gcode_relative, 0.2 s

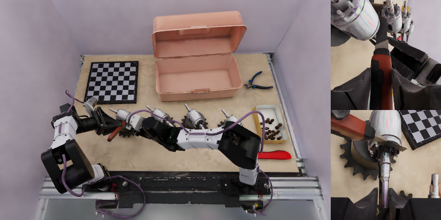R 244 149 97, 55 67 -49, 83 -43 35, 16. L 220 245 150, 43 -81 -40, 15 -37 92, 31. Camera -145 12 977, 47 3 -88, 2 -100 -3

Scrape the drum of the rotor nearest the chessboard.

T1 G91 G1 X0.0 Y0.0 Z0.0 A0.0 B0.0 C0.0 S0.0
T2 G91 G1 X0.0 Y0.0 Z0.0 A0.0 B0.0 C0.0 S0.0
